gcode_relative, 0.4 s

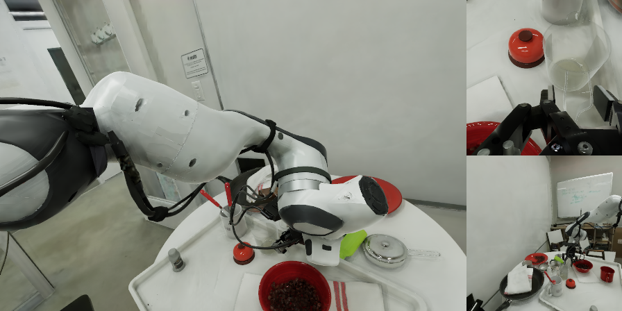R 650 -92 80, 0 71 -70, 100 -1 -1, 43. Camera 297 -453 578, 55 74 -38, 72 -65 -24

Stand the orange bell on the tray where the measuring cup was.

G91 G1 X0.8 Y-0.1 Z0.1 A0.0 B0.0 C0.0 S43.8
